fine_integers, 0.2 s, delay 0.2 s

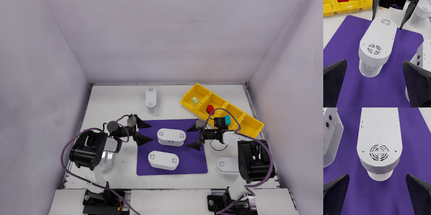R 313 -118 81, 5 97 -25, 100 -6 -2, 86. L 320 97 123, 19 -98 2, -96 -18 20, 86. Camera -83 6 989, 55 3 -84, 4 -100 -1
31307,-11772,8052,-14423,-13450,-11028,8628,31979,9659,12348,14066,-9364,12085,8629

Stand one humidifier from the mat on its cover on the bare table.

31509,-11283,6775,-14162,-13115,-11181,8742,31964,9659,12346,14070,-9357,12078,8738
